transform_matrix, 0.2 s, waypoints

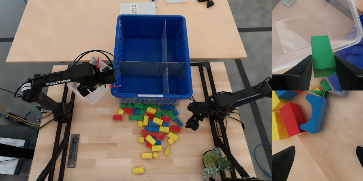R -52 -288 51, -20 38 -90, 70 -59 -40, 80. L 128 222 230, 44 6 -89, 52 -83 20, 29. Camera -304 22 1037, 42 0 -91, -2 -100 -1
right matrix: 0.689 0.698 -0.196 -0.052 0.709 -0.592 0.383 -0.288 0.151 -0.403 -0.903 0.051; gripper: 0.080
left matrix: 0.730 0.520 0.443 0.128 0.555 -0.830 0.059 0.222 0.398 0.203 -0.895 0.230; gripper: 0.029

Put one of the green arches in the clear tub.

left matrix: 0.706 0.609 0.361 0.154 0.631 -0.773 0.070 0.234 0.322 0.179 -0.930 0.230; gripper: 0.000
